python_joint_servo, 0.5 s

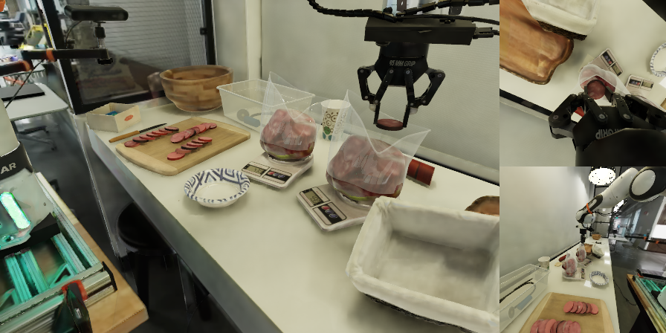R joints -22 38 -19 -83 12 118 -67, 575 -424 205, -3 -1 -100, -41 91 0, 47. Camera 1 -667 416, 59 66 -47, 73 -68 -3
arm.servo_j([-0.377, 0.656, -0.328, -1.440, 0.203, 2.066, -1.163])
arm.gripper.move(0.047)

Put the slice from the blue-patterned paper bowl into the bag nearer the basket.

arm.servo_j([-0.389, 0.661, -0.312, -1.438, 0.220, 2.080, -1.195])
arm.gripper.move(0.058)
